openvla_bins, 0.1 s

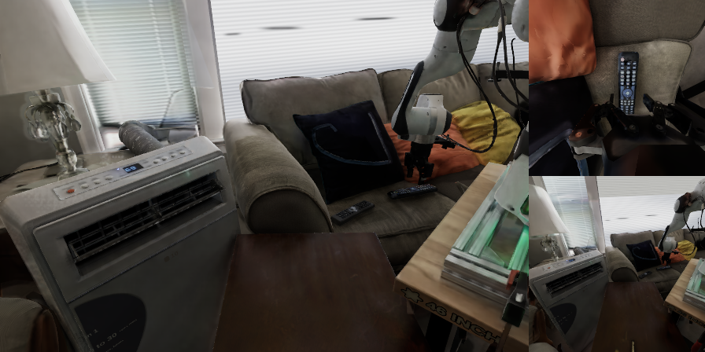R 619 16 1208, 6 90 43, 19 42 -89, 68. Camera 524, -6 -90 -44

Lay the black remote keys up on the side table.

128 128 128 128 128 128 196
